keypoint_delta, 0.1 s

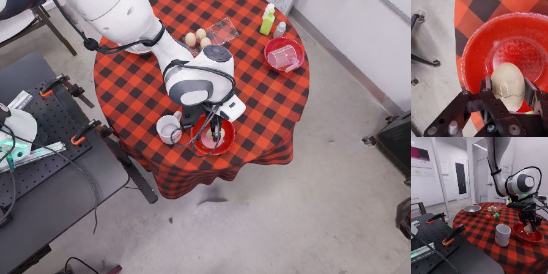R 50 810 255, 4 96 -29, -2 29 96, 44. Camera 882, 2 96 29, 100 -2 0

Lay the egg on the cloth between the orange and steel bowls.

R494467508494509535495486457
